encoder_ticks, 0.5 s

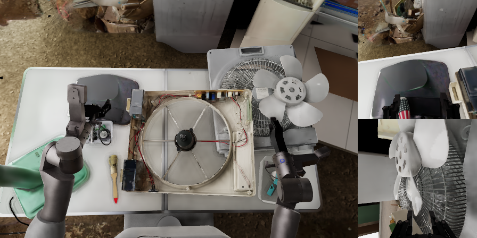R joints -27 2 27 -122 95 23 -29, 403 -367 137, 91 -3 -41, -41 -12 -90, 28. L joints 6 26 5 -125 -38 59 21, 474 254 169, 81 -7 -58, -11 -99 -4, 70. Camera 158 3 979, 30 -4 -95, -1 -100 4
1736,2072,2356,655,3129,2306,1719,28,2120,2345,2106,626,1621,2715,2283,70

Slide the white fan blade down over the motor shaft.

1759,2135,2311,697,3146,2245,1725,27,2120,2345,2106,626,1621,2715,2283,70
